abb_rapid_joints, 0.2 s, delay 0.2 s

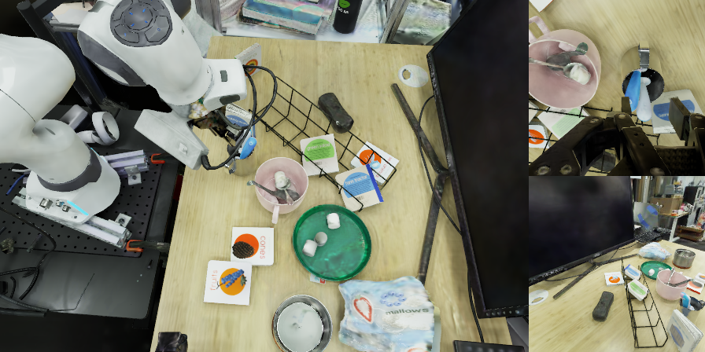R joints -24 -41 32 -167 46 132 -86, 343 59 205, 15 20 -97, -84 55 -2, 41. Camera 456 -337 797, -3 46 -89, 100 7 0
MoveAbsJ [-24.3,-41.4,31.8,-166.8,45.6,131.6,-85.6], vmax, fine, tool0;
g_MoveTo 41.1;

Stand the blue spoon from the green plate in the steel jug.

MoveAbsJ [-24.8,-42.4,31.8,-166.6,45.8,129.0,-85.0], vmax, fine, tool0;
g_MoveTo 40.7;
